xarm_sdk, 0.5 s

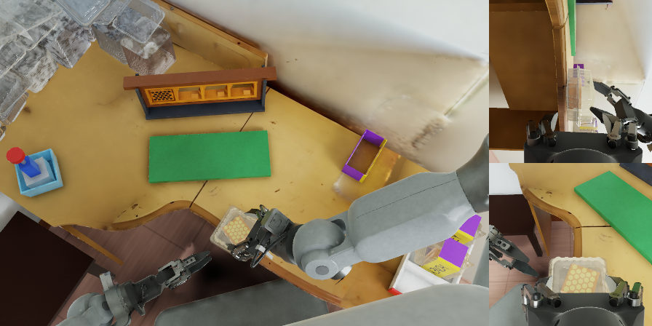R 358 -36 50, 40 41 -82, 71 -71 0, 83. L 320 46 25, 25 -97 0, 0 0 100, 71. Camera 115 8 1083, 36 -9 -93, -25 -97 0
right.set_servo_cartesian([358.3, -36.1, 50.2, -179.8, -35.1, 45.0])
right.set_gripper_position(789)
left.set_servo_cartesian([319.6, 46.0, 25.2, 89.9, 0.1, 14.7])
left.set_gripper_position(676)

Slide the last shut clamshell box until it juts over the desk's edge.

right.set_servo_cartesian([360.4, -34.7, 49.3, -179.8, -35.4, 44.5])
right.set_gripper_position(850)
left.set_servo_cartesian([319.5, 45.9, 25.2, 89.9, 0.1, 14.7])
left.set_gripper_position(689)
